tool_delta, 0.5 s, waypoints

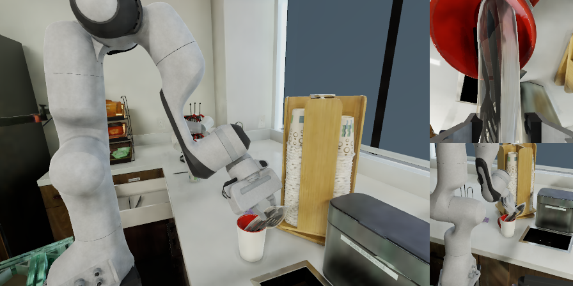R 139 347 523, 46 73 -51, 74 0 68, 37. Camera 506, -1 26 97, 100 4 0

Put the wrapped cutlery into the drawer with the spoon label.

R499499500500500500479
